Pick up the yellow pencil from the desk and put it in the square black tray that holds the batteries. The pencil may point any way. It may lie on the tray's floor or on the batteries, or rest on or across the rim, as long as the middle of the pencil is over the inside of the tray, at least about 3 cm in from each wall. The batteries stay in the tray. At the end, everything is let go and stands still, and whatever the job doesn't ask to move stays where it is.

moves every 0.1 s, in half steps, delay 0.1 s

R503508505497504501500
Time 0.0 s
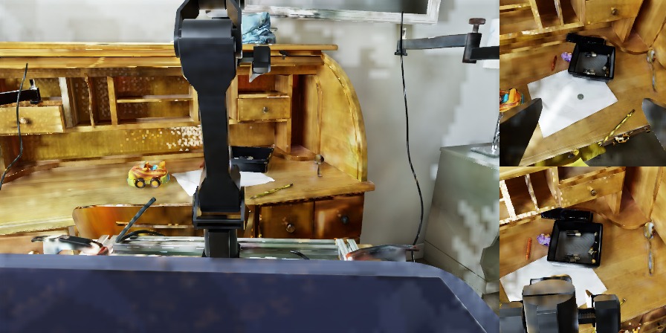C518 R489514477502562578600499499087

R513534519489512507500
R527570534481526513500
R540604545473538519500
R548628545468548521500
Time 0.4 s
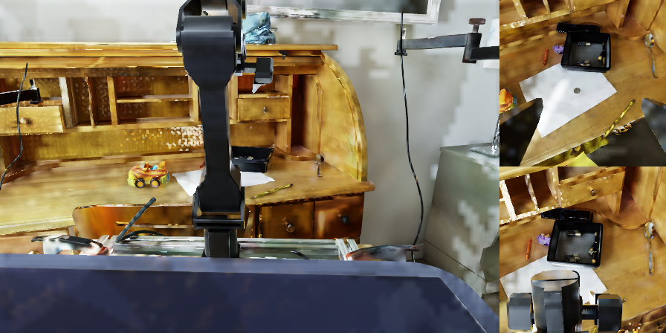C518 R493524482507569572599503487086

R557644537466554521500
R559656525467558519500
R557656512468558515500
R552646500472554510500
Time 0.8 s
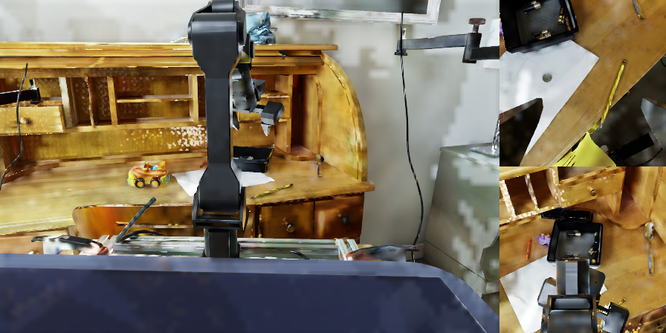C518 R504553488520585548586508450086

R545622491477548505500
R532594485482536503500
R520558490489522503500
R508524496496508501500
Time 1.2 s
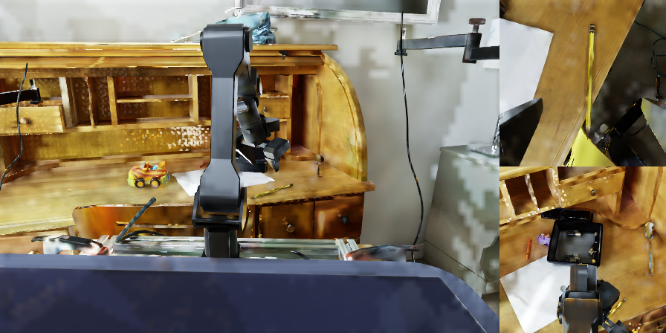C518 R512576485529592527567501426086

R502504501
hold
hold
hold
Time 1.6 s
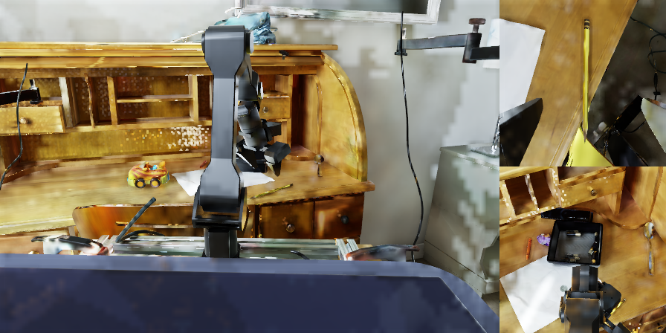C518 R513578485530592526566500425086

hold
R501510503500500500460
R501524504500500500460
R502530507500500500462
R502524507500500500484
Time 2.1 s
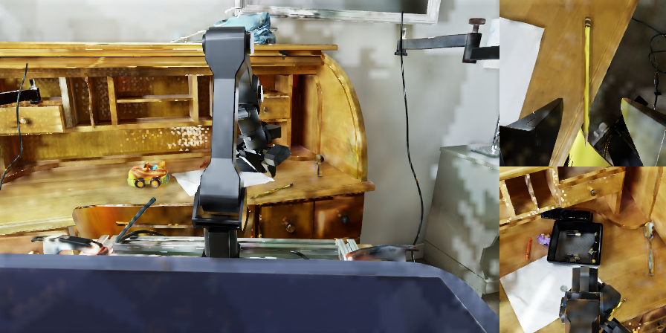C518 R513580486530592526566500425039

R503520503500502500505
R501520503
R501524503
R501520503
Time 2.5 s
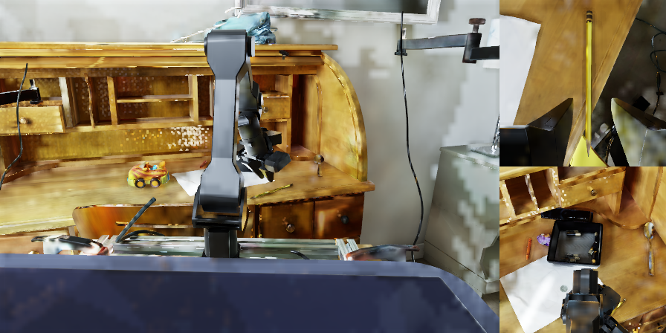C518 R513585487530592525565500424033

R502518501
R501514503
R501514503
R500512500
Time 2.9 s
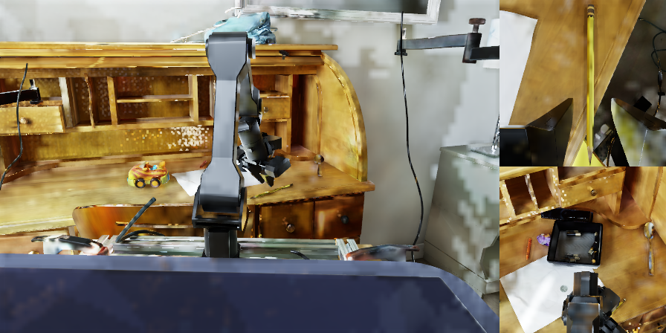C518 R513588487530592525565500424033

R502512501
R502510501
R500510500
R502510501
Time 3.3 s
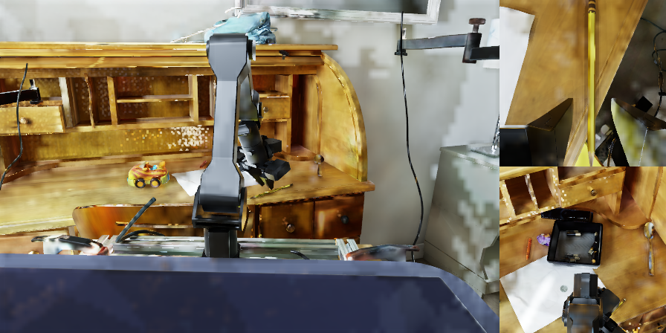C518 R513590487530592525565500424033

R501510498
R500510500
R501510498
R502510501
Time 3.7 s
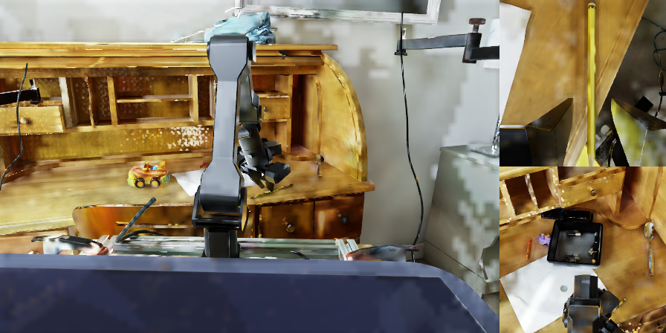C518 R514592487530592525565500424033

R501512498
R500510500
R499510502
R500506500
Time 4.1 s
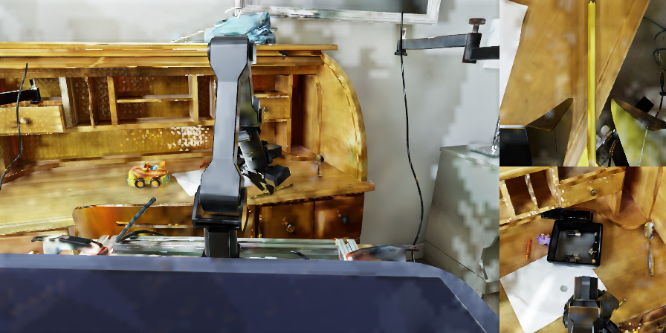C518 R514594487530592525565500424033

hold
hold
hold
hold
R500500500500500500467
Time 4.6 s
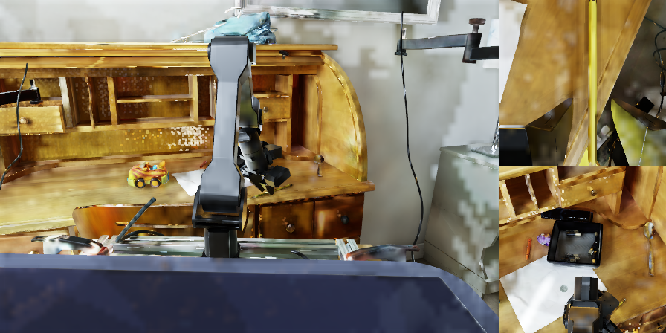C518 R514594487530592526565500424033

R500500500500500500467
R501500498500500500482
hold
hold
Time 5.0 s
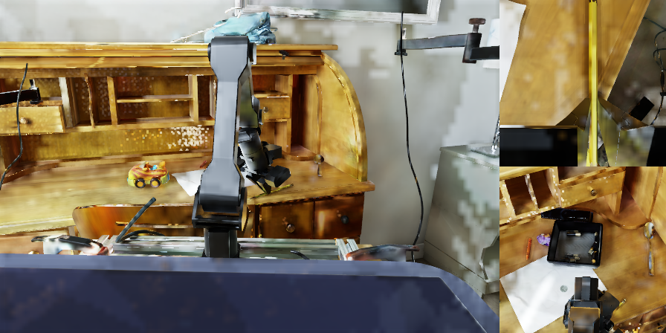C518 R514594487530592526565500424004

hold
R500492500
R500482500
R501470503506500502496
R501466503509502505496
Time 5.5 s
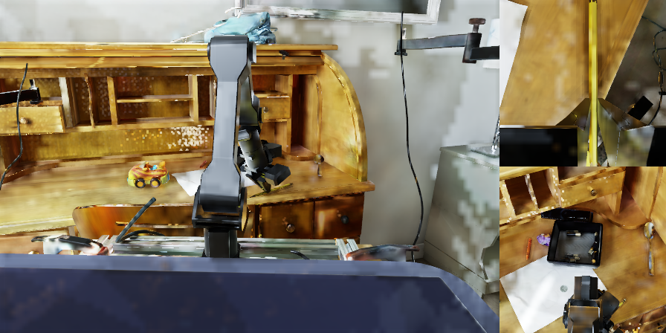C518 R514592487530592525565500424004

R500468500508502507496
R499470502508502507496
R500470500508502507496
R500468500510502508496
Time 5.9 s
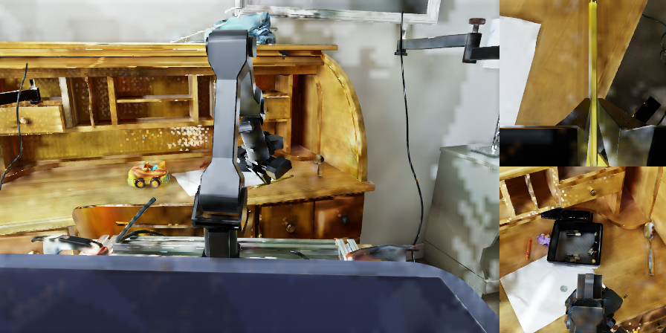C518 R514586487526592530564507424004

R498472499508502507496
R499482502505502504496
R500494500
hold
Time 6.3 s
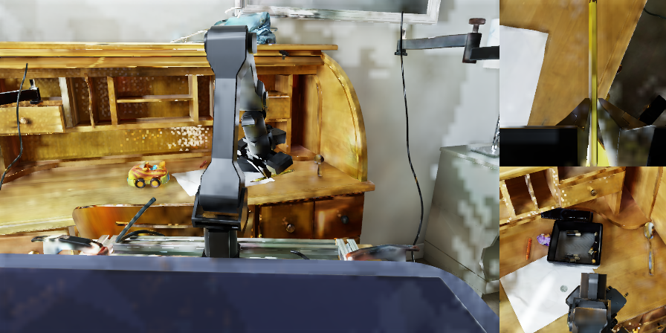C518 R514582487523591534563513423004

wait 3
R500498506
R499494523504500501496
R496488545506502502496
R492486565509502505496
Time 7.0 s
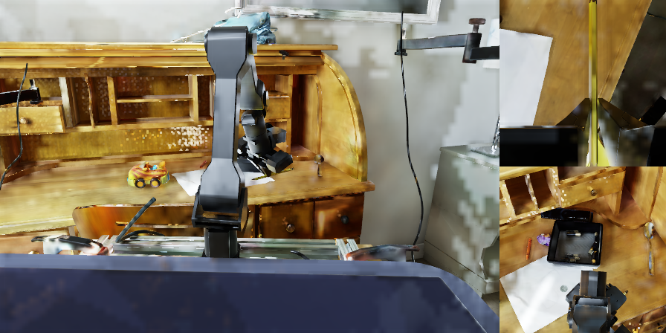C518 R514581490523591535562514423004

R491480581511502506496
R484480594512502508496
R482480601514504509496
R478480606516504509496
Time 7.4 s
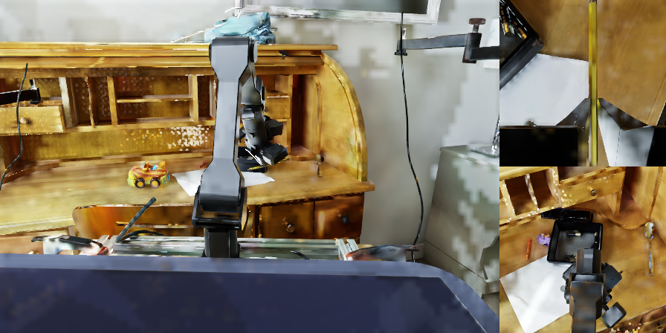C518 R511578507520589541560522423004

R474484607516504509496
R470486606515504511496
R468490599515502511496
R466490592515502511496
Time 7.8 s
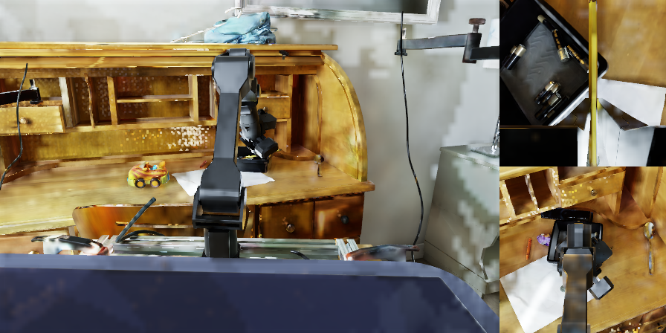C518 R506576528515585550556534425004

R467494582513502511496
R467496569511502510496
R469500555510502509496
R475500544508502507496
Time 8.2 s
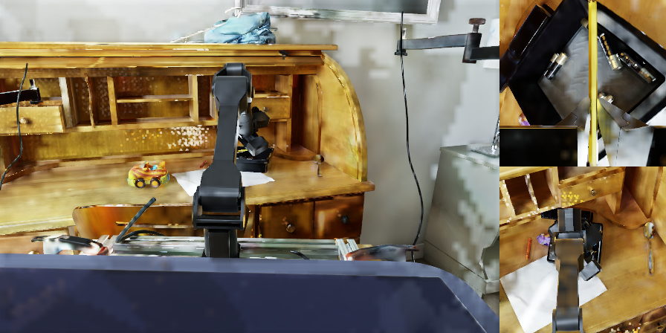C518 R499576543510581557552544427004

R479500531506500506496
R488500517
R496500507
hold
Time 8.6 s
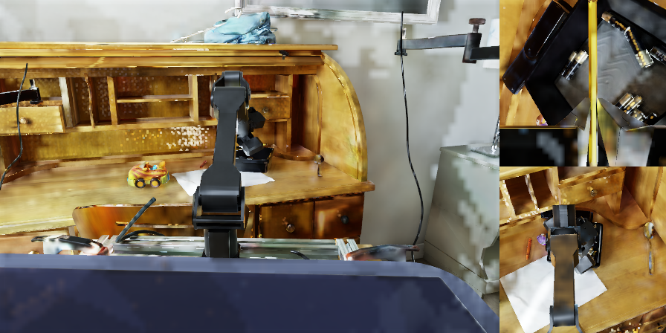C518 R496576549508580560550549429004

hold
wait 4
R501508503501500503496
R501514504
R500518506501500504496
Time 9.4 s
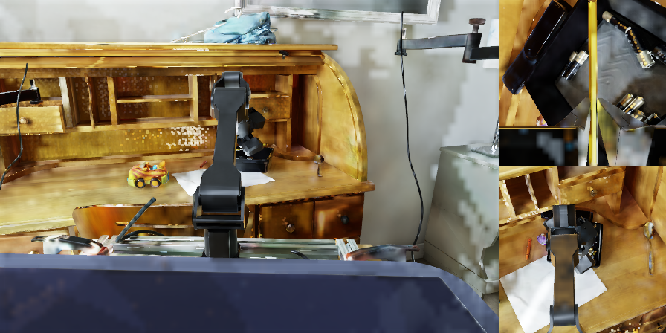C518 R496577549507580560550549429004

R500516506501502504496
R501510504
R501510503
R502512501499500502496
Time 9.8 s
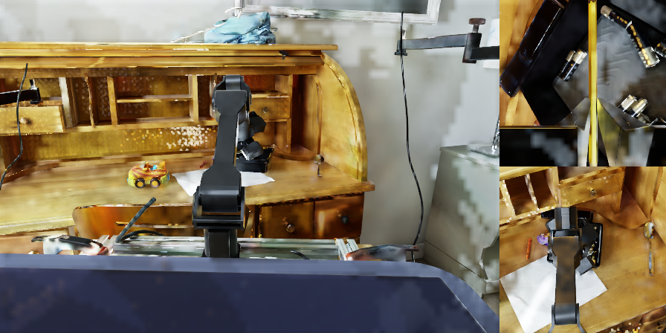C518 R496580550506579561548551429004

R502512501
R499510502
R502510501
R501508503
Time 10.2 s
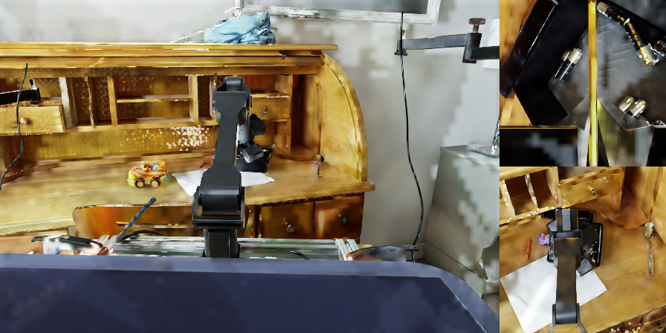C518 R496582550506580560548551428004

R499508502
R499506502501500503496
R502506501
R500510500
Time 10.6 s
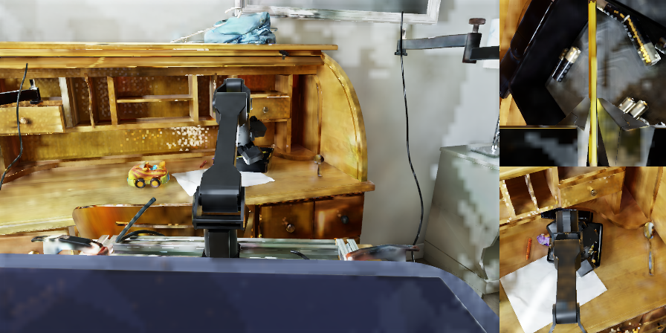C518 R496584551505580560547551428004

R500508500
R500508500
R500510500
R502506501
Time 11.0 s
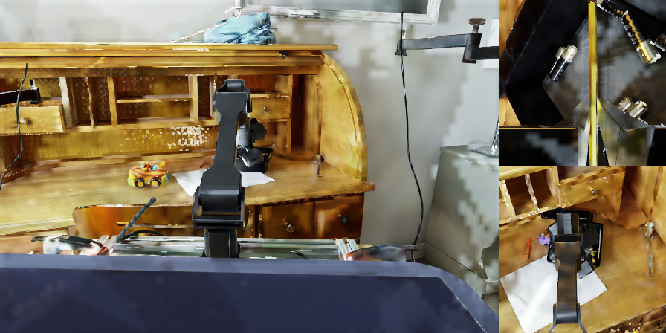C518 R496586551505579561547552428004

hold
hold
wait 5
R500498500500500500516
R500498500500500500516
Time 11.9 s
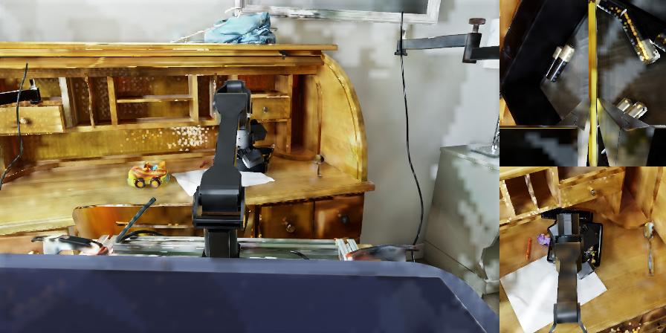C518 R496586551505579561547552428005

R500496500500500500514
R500490500
R499480497
R499474496
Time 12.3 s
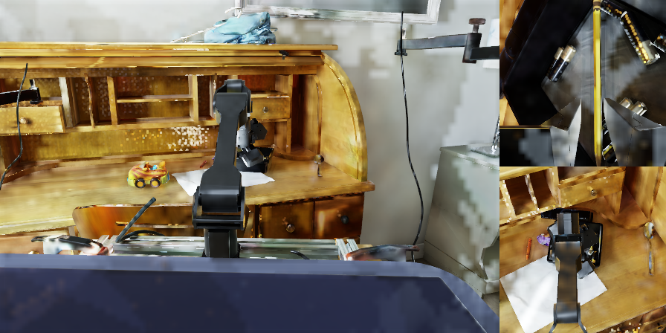C518 R496585550505580560547552428019

R500470494
R500470494
R500472494
R498472493
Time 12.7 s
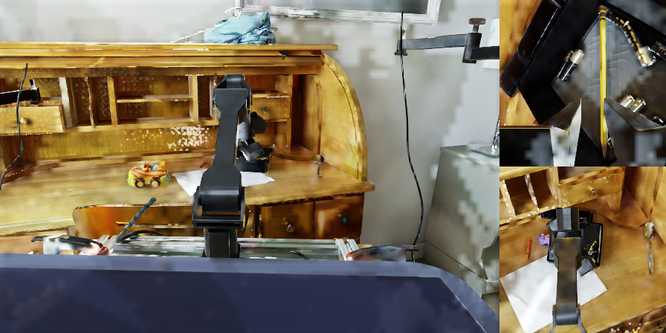C518 R496579550505579561547552428019

R499470491
R495472488
R499474485
R499474485
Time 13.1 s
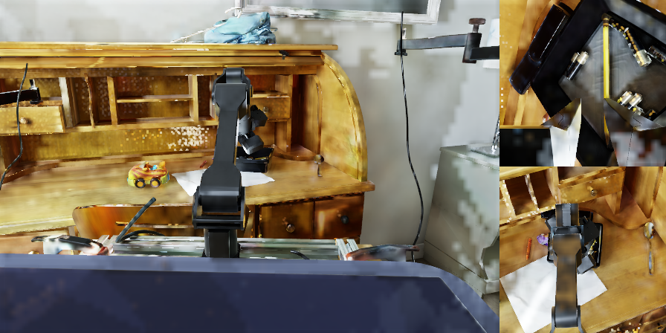C518 R496573548505579561547552428019

R497474484
R496474486
R499474485
R497478489
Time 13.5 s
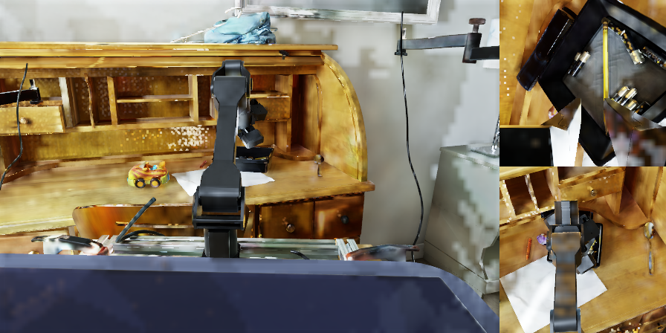C518 R496568545505579561547552428019

R500488494
hold
hold
hold
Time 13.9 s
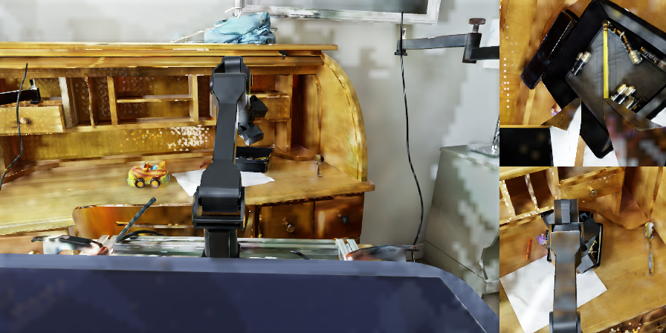C518 R496566544505579561547552429019

hold
hold
hold
hold
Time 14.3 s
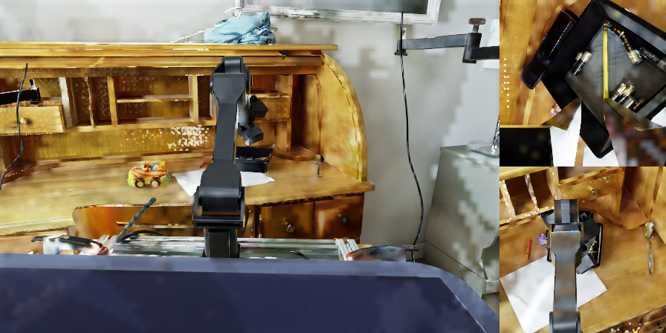C518 R496566544505579561547552428019

hold
hold
hold
hold
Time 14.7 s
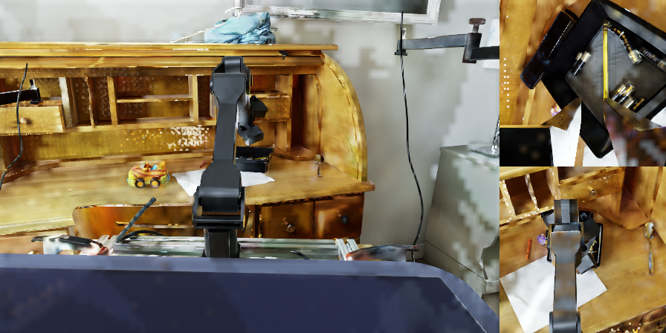C518 R496566544505579561547552428019

hold
hold
hold
hold
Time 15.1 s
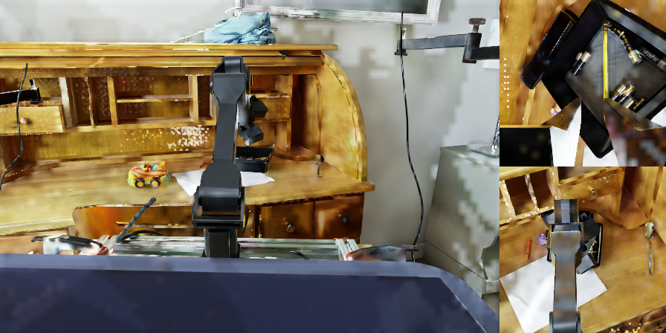C518 R496566544505579561547552428019

done
